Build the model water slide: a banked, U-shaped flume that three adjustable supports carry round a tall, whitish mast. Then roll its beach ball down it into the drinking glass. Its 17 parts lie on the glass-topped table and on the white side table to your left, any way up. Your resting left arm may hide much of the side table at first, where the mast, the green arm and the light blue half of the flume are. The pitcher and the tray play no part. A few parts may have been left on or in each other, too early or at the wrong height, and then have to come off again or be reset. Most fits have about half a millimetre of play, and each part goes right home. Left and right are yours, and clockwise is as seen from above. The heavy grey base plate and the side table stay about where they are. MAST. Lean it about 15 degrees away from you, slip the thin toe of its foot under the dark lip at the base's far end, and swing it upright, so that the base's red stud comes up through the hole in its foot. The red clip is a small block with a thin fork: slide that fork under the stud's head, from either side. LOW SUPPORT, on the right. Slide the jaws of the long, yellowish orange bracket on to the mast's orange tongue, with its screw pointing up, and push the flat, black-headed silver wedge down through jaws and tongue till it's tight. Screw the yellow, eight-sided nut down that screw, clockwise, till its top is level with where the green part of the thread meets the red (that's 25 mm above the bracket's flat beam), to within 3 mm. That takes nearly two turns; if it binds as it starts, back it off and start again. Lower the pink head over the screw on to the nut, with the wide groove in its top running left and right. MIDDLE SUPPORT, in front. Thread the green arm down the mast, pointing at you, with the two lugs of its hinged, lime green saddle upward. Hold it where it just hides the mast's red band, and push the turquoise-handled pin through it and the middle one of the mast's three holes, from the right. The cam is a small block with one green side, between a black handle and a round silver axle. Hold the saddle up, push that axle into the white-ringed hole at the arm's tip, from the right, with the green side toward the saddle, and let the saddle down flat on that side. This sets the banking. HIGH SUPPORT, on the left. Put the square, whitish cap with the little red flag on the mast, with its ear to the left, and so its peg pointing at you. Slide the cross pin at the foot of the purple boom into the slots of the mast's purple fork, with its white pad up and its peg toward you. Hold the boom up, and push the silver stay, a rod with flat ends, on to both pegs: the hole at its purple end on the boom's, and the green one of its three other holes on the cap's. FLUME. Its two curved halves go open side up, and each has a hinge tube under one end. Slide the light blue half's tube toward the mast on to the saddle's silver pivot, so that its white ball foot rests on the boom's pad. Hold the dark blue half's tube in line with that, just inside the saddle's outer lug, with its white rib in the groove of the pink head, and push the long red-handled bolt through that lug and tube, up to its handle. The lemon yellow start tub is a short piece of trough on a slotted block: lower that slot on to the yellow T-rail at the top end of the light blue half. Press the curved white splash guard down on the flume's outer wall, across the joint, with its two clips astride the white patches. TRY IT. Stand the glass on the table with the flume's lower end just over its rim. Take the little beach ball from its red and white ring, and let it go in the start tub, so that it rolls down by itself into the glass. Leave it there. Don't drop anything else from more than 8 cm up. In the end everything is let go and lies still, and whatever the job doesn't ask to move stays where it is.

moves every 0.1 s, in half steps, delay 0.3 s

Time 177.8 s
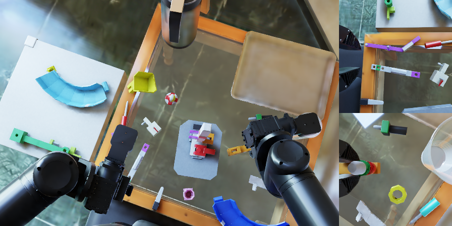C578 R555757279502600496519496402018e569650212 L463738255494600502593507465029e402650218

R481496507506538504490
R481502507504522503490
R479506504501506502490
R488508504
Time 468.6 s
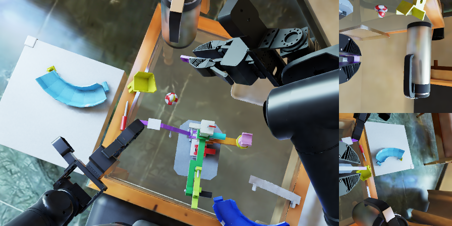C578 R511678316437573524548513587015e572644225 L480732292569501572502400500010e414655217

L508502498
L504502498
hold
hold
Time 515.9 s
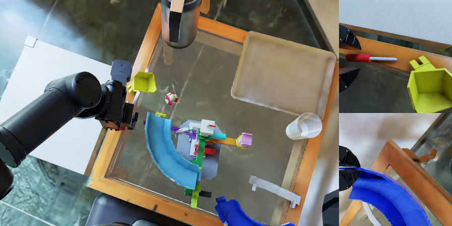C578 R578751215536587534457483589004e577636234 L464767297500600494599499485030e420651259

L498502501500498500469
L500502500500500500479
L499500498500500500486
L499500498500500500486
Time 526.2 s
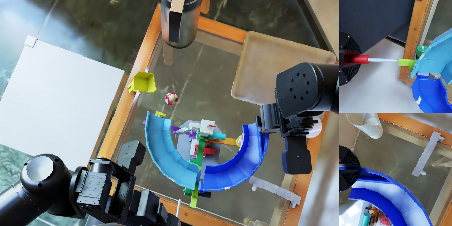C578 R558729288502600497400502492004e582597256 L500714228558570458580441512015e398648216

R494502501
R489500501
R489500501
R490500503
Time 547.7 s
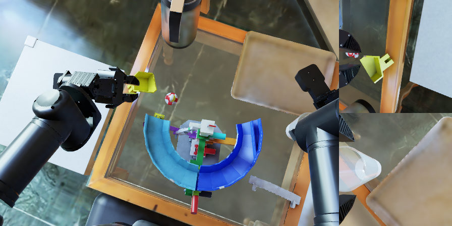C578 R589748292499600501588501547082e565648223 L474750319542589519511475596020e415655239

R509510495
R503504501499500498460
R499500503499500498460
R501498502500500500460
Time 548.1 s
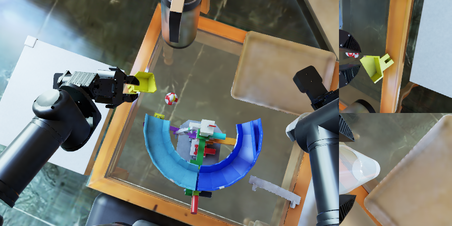C578 R590750291500600500588500547082e566647225 L474750319542589519511475596020e415655239

R503500501500500500460
R504500500500500500460
R504498498500500500460
hold
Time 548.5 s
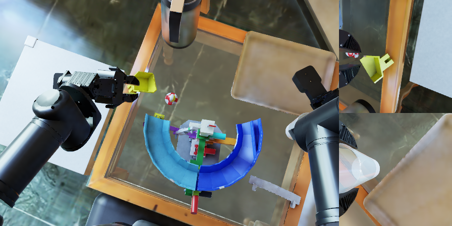C578 R590751292500600500588500547064e565646226 L474750319542589519511475596020e415655239

R504500500
R506500499
R504498500
hold
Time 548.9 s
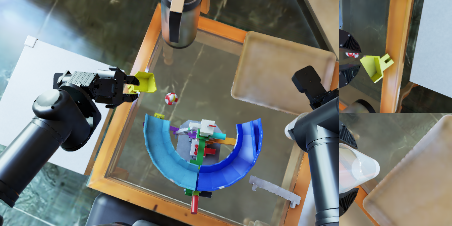C578 R589751292500600500588500547064e565647225 L474750319542589519511475596020e415655239

hold
hold
hold
hold
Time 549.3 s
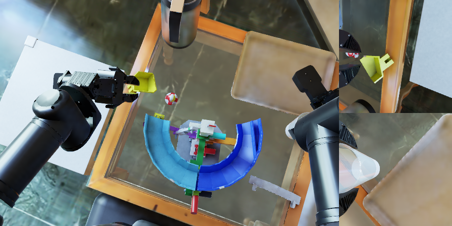C578 R590751292500600500588500547064e565646226 L474750319542589519511475596020e415655239

hold
R500482500
R500466500
R500458504
R497458504
R497476504
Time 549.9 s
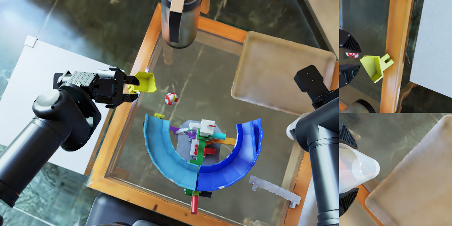C578 R590748291500600500588501547064e566647224 L474750319542589519511475596020e415655239

R497494504
hold
hold
hold
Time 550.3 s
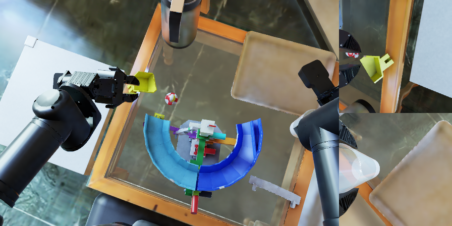C578 R590742292500600500588500547064e569647221 L474750319542589519511475596020e415655239

R495500503e500500500
R489498513503498501490e502498504
R482494530506496504490e505494509
R475488544508494503490e508490516
R468486552511492503490e510486520
R461484556511490503490e511484521
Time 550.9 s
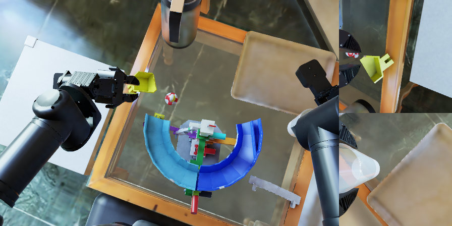C578 R588742293499600501588501548064e569647222 L474750319542589519511475596020e415655239

R457482556513490503490e513482525
R452480556513490503490e514480527
R453482549509490504490e513478529
R453482544508490503490e514474531
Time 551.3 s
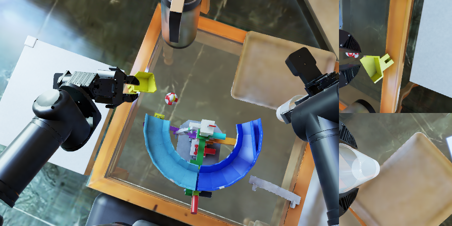C578 R580740303495600508585500552064e571644226 L474750319542589519511475596020e415655239

R458484537507492501490e516472530
R462488526504494500490e515472528
R469488518503494501490e514472527
R476490510e515474524
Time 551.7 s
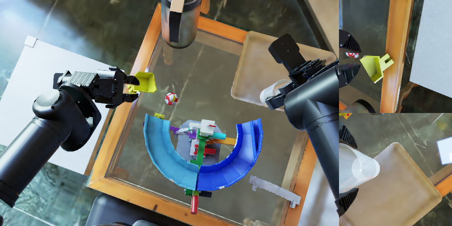C578 R569737313491599514582499557064e573640231 L474750319542589519511475596020e415655239

R482494505e514474522
R486494498498498496490e513474520
R493496495e509478518
R497496495498500496490e509480513
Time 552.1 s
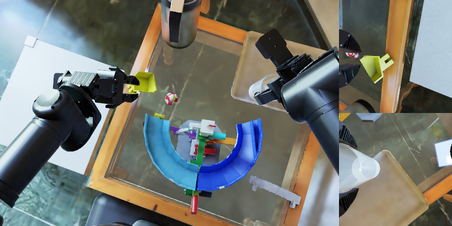C578 R562735315489598515580500559064e576634236 L474750319542589519511475596020e415655239

R501498493e508484512
R503496496499500498490e506486508
R504496498e503492505
Re500496504
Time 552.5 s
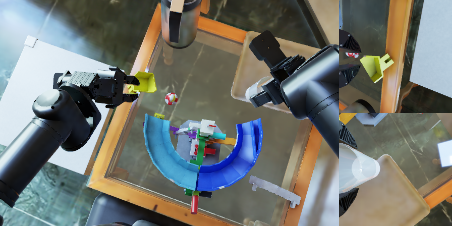C578 R560735313491599513580500560064e579630239 L474750319542589519511475596020e415655239

hold
hold
hold
hold
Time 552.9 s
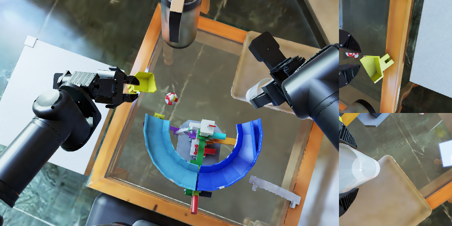C578 R560735312491599512580500560064e578629241 L474750319542589519511475596020e415655239

hold
R478516491494508496490
R454532481486516494490
R425538478485516497490
R451524487492510497490
R469524484493508499490
R472526481492508497490
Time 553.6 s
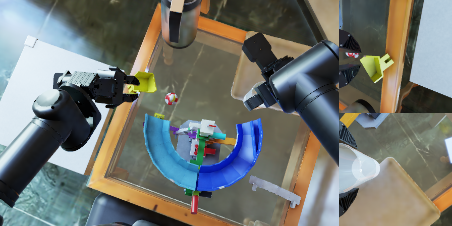C578 R556739310496600507584499554064e573631243 L474750319542589519511475596020e415655239

R461526482493506499490
R468520485495506498490
R479514490497504499490
R481512489
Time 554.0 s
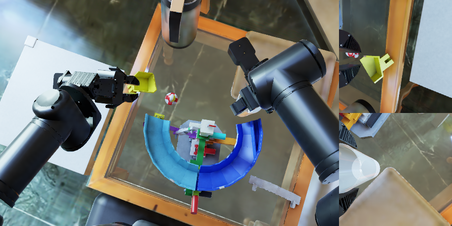C578 R550744307498600502588500548064e563633246 L474750319542589519511475596020e415655239

R488512490
R490514489e493500504
R493514490e493498504
R502512490499500498490
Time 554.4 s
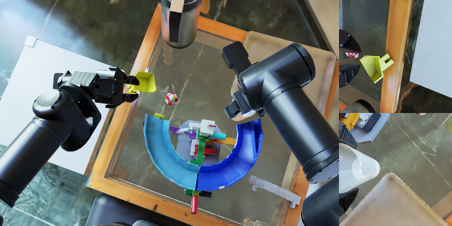C578 R547747305499600501589500546064e559634246 L474750319542589519511475596020e415655239

R503512489
R498508492
R497504495
R498502496
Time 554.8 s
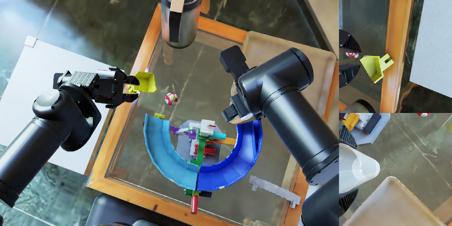C578 R546749303499600501589501546064e559634246 L474750319542589519511475596020e415655239

R496502497
R498502496
R498502496
hold
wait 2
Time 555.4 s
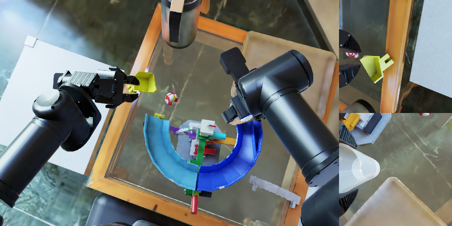C578 R546750303499600500589501546064e559634246 L474750319542589519511475596020e415655239

hold
R499500494
R499500489
R502502486
R504502491
R503504492
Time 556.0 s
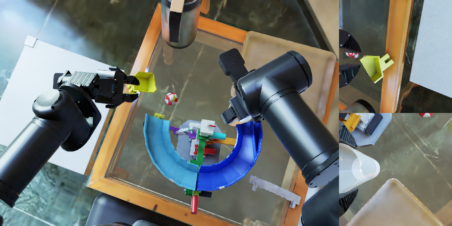C578 R546750302499600500589501546064e560635245 L474750319542589519511475596020e415655239

R503506492
R503504492
hold
hold
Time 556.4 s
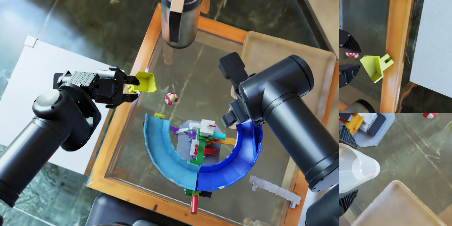C578 R546750300499600500589501546064e561636243 L474750319542589519511475596020e415655239

hold
hold
R502502499497500499519
R502502499499500498519
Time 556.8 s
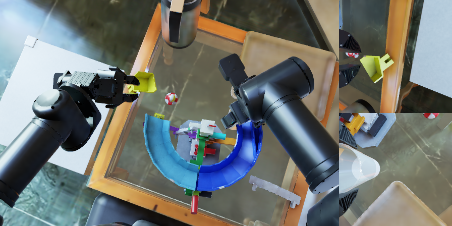C578 R546751299499600500589501546064e562636243 L474750319542589519511475596020e415655239

R497500499500500500517
R492498502501500502508
hold
hold
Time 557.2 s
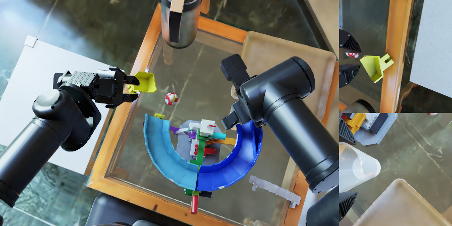C578 R547751299500600500589501546077e561636243 L474750319542589519511475596020e415655239

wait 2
R502474499
R502446499
R499434507
R497434511
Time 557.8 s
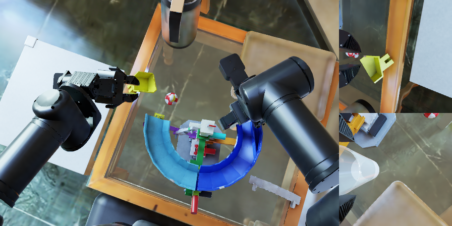C578 R546750299499600500589501546082e562636243 L474750319542589519511475596020e415655239

R527440527505498504500
R556446539506498508500e560452512
R574458539505498504500e557448514
R570466536505496502500
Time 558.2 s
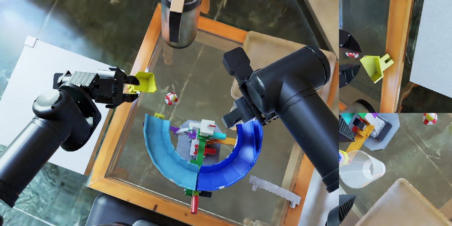C578 R547738299498600500589502546082e570634241 L474750319542589519511475596020e415655239

R557474532504498503500
R563478526
R565478525
R563480522
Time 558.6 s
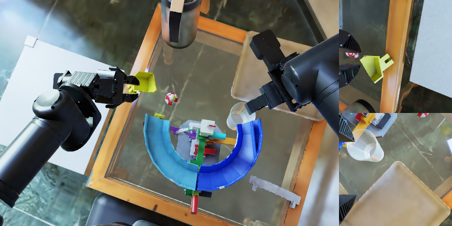C578 R560730306494600503588504547082e580625243 L474750319542589519511475596020e415655239

R541488515
R531492509498500496500
R532494506497500495500
R528492510499500494500
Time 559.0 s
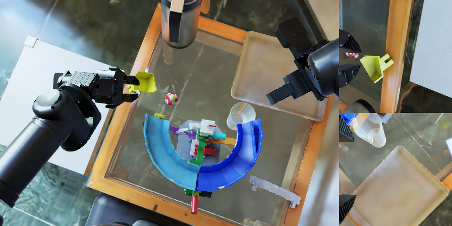C578 R571726311493600503588504547082e583620245 L474750319542589519511475596020e415655239

R514494511
R509494509497498499500
R508496507
R505496509499498498500
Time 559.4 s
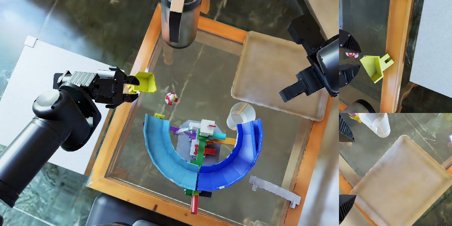C578 R579725312497600502589502546082e583618246 L474750319542589519511475596020e415655239

R505496506
R505496509499500498500
R504496507
R496498506
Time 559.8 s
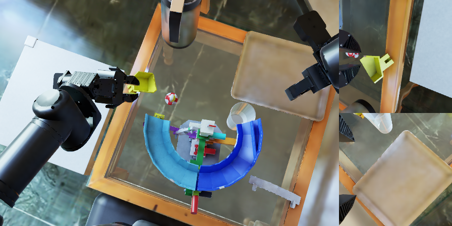C578 R582724312498600500589502546082e582617248 L474750319542589519511475596020e415655239

R494498505
R491500505
R489500505
R490500503
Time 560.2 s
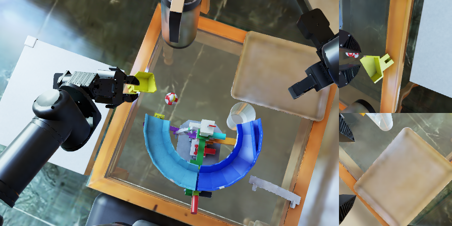C578 R584723313499600500589501545082e581617249 L474750319542589519511475596020e415655239

R490500503
R493500504
R496500502
hold
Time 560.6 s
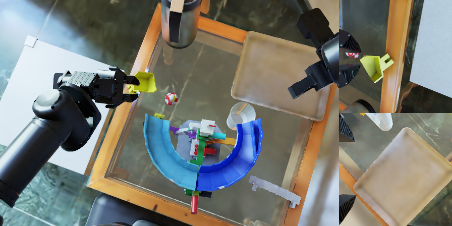C578 R583723313499600500589501545082e581617249 L474750319542589519511475596020e415655239

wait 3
L504516500502496513500
L508532498501494524500
L527536495499496516500
L521534501501498506500
